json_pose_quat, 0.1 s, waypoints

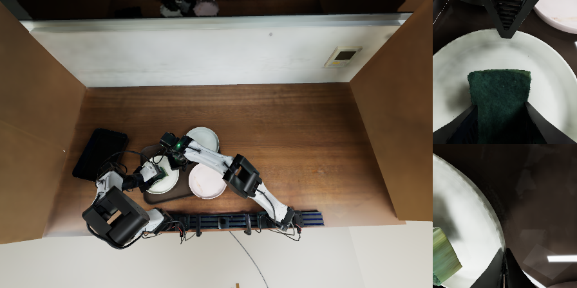R 248 211 44, -12 31 -94, 34 -88 -33, 3. L 202 301 59, 33 -54 -78, -85 -52 0, 41. Camera 21 32 913, 36 -1 -93, -3 -100 0
{"right": {"position": [0.248, 0.211, 0.044], "rotation": [0.166, -0.969, -0.181, 0.031], "gripper": 0.003}, "left": {"position": [0.202, 0.301, 0.059], "rotation": [0.163, 0.823, -0.460, 0.290], "gripper": 0.041}}

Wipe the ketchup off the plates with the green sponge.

{"right": {"rotation": [0.167, -0.969, -0.178, 0.027], "gripper": 0.000}, "left": {"position": [0.212, 0.307, 0.095], "rotation": [0.143, 0.824, -0.468, 0.286], "gripper": 0.000}}
